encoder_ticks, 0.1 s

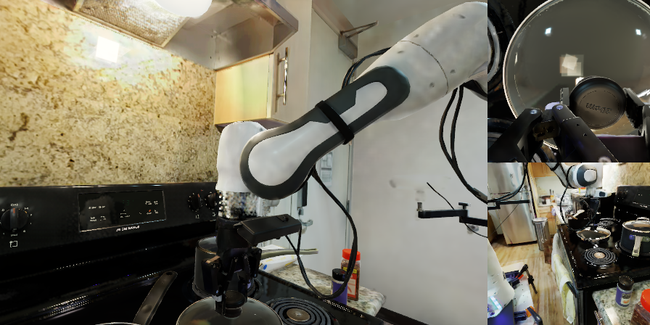R joints 5 9 3 -118 0 128 25, 573 82 82, 0 1 -100, 27 96 1, 56. Camera 340 505 349, 46 -89 1, -89 -46 5
2109,2152,2079,704,2049,3509,2332,56

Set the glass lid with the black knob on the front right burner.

2110,2129,2080,711,2051,3474,2331,15
